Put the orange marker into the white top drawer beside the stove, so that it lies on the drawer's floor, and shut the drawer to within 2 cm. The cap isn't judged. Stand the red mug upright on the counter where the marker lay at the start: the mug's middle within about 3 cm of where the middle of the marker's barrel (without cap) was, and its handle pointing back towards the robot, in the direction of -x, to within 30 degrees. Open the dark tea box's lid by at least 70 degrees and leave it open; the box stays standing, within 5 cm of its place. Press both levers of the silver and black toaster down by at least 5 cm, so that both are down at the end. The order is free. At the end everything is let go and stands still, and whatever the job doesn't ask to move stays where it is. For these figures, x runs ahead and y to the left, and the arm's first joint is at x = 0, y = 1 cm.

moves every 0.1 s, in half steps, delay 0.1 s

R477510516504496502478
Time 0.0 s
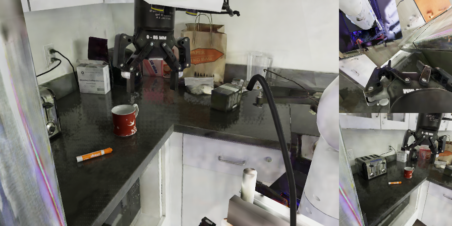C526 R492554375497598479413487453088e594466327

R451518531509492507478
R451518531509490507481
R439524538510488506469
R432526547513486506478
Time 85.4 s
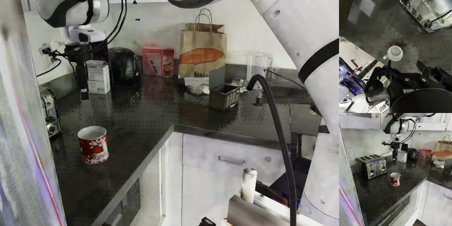C526 R433590458503600491474509596088e519498385

hold
hold
hold
hold
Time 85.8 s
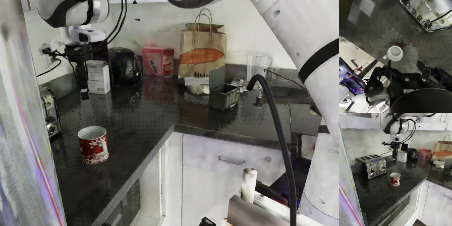C526 R433590458503600491474509596088e519498385

hold
hold
hold
hold
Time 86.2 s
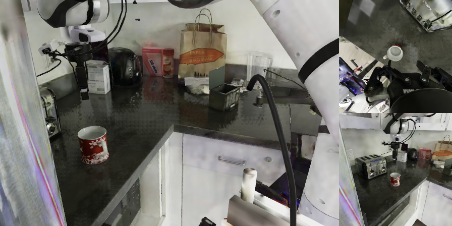C526 R433590458503600491474509596088e519498385

done
